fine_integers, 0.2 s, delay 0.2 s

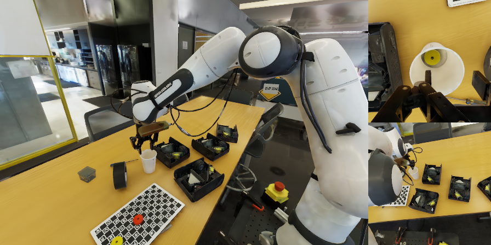R 670 114 146, 2 0 -100, 15 99 0, 56. Camera 117 462 603, 59 -68 -42, -74 -67 4
66971,11360,14559,2347,31124,9,5551

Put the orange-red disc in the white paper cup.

61143,15941,15356,2136,31647,-34,5625
